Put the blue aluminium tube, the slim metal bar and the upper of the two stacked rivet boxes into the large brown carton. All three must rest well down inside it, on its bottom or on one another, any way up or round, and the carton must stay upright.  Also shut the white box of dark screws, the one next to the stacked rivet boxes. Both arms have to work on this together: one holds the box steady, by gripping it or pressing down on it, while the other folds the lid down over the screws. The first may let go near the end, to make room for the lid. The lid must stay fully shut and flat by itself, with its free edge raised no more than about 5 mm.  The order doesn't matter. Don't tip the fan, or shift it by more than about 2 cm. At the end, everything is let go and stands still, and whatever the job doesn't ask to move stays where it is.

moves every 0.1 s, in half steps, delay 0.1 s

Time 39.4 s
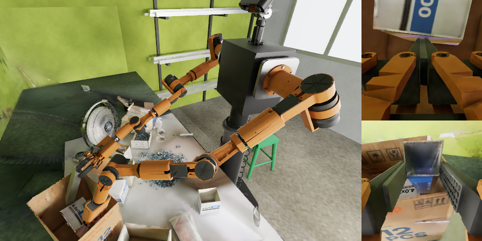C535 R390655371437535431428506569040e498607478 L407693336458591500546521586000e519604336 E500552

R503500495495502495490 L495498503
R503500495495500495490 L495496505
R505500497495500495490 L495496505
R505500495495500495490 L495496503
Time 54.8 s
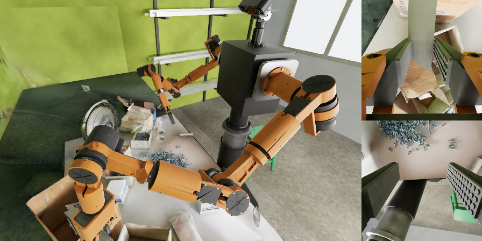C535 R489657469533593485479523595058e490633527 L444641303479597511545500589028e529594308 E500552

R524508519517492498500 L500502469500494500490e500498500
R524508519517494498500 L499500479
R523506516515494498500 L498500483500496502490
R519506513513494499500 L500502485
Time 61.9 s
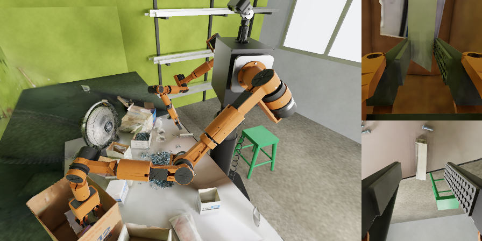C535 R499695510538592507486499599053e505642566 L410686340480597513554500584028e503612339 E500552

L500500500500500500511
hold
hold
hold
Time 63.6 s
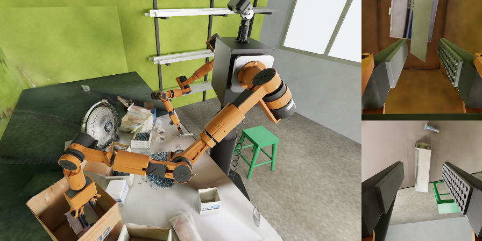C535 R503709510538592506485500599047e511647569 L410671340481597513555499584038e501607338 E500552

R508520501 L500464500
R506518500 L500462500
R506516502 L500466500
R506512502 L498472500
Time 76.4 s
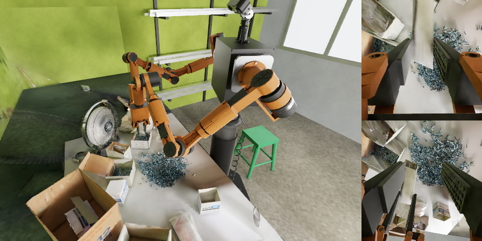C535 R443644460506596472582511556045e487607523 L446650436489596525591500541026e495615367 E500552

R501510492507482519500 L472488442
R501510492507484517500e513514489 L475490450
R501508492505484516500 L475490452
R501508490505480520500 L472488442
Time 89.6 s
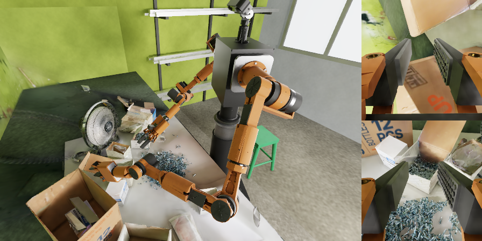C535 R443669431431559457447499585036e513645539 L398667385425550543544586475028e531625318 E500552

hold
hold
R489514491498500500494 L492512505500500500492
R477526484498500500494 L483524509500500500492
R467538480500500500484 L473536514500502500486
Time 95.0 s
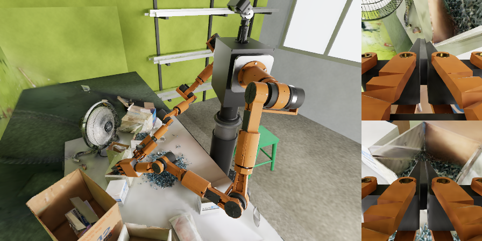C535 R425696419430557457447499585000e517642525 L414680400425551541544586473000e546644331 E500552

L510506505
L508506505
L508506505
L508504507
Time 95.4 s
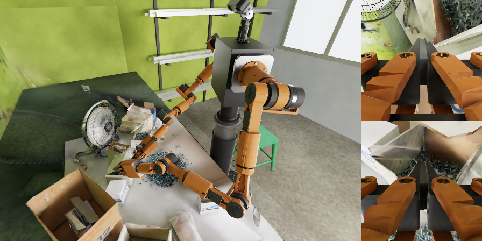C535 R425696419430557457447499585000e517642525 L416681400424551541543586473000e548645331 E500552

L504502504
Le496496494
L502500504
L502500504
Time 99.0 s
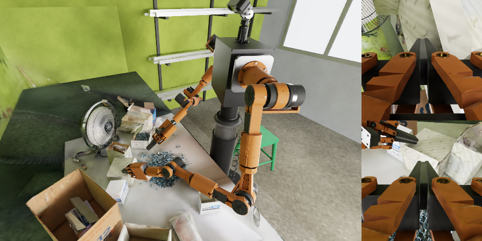C535 R453677432431558457447499585000e529653539 L423693407425550543543587475000e555650337 E500552

hold
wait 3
L500486496
L500470494
L507448484
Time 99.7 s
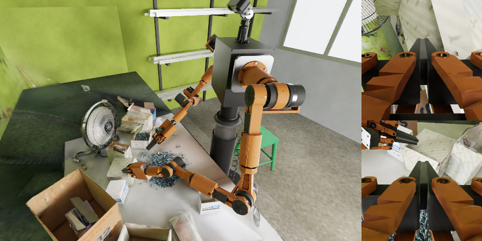C535 R453676432431558457447500585000e529653539 L423692407425550543543586475000e555649336 E500552

L514432473
L533430456
L552432446
L563436440
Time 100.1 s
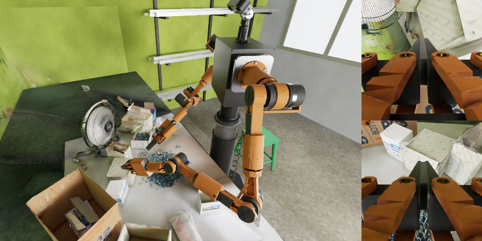C535 R453676432431558457447500585000e529653539 L428677400425549544543587475000e558644326 E500552

L563436440
L550452453e512398391
L537466465e466338363
L518482479494504502500
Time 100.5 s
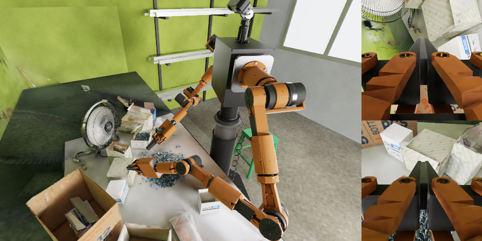C535 R453676432431558457447500585000e529653539 L439665389425550543545587478000e564630308 E500552

L505494490492504503500
hold
hold
hold
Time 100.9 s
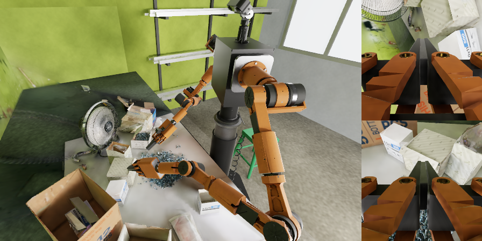C535 R453676432431558457447500585000e529653539 L440663387425550542543587474000e561618299 E500552

hold
R500500500500500500540 L500500500500500500540
R500500502500500500540 L500500500500500500540
R500500502500500500540 L500502502500500500540
R500500500500502500534 L500500502500500500533
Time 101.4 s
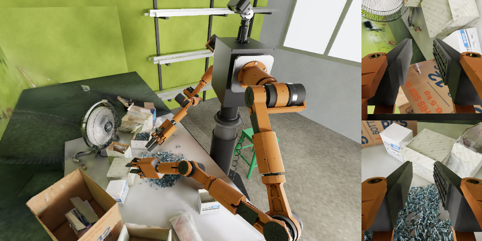C535 R453676432431558457447499585033e529653539 L440663387425550542543587474033e561618299 E500552

R500502500500500500520 L500500500500500500520
R500500500500500500511 L500502500500500500511
hold
hold
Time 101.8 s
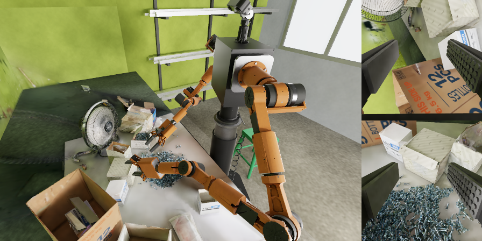C535 R453676432431558457447500585059e529653539 L440663387425550542543587474058e561618299 E500552

hold
hold
hold
hold
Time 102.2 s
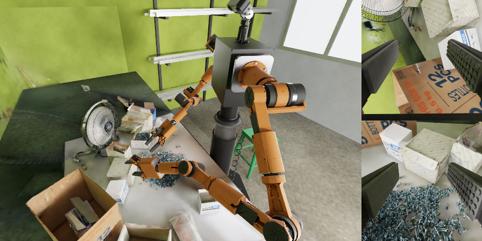C535 R453676432431558457447500585059e529653539 L440663387424550542543587474058e561618299 E500552

hold
hold
hold
hold
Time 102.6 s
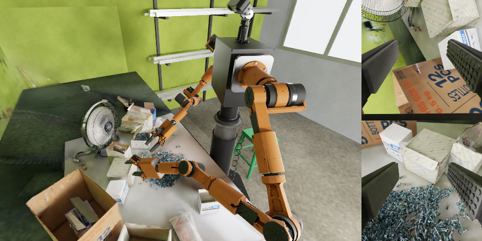C535 R453676432431558457447500585059e529653539 L440663387424550542543587474058e561618299 E500552

hold
hold
hold
hold
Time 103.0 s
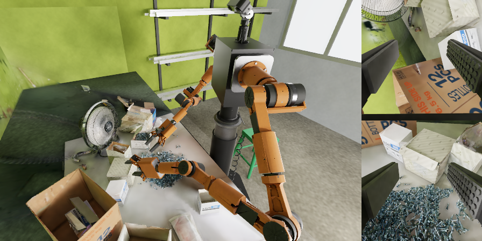C535 R453676432431558457447500585059e529653539 L440663387424550542543587474058e561618299 E500552

done
